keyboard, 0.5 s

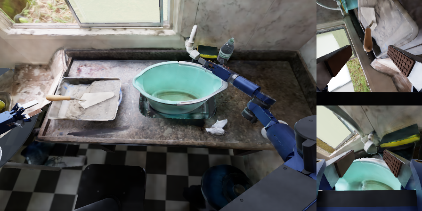R 211 585 524, -48 31 82, 78 57 25, 62. L -596 627 309, 57 36 74, -42 90 -12, 71. Camera 773, -3 90 43, 100 3 0

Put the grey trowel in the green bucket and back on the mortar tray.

R> x1 L> d32 f20 w51 e1 l1 x17
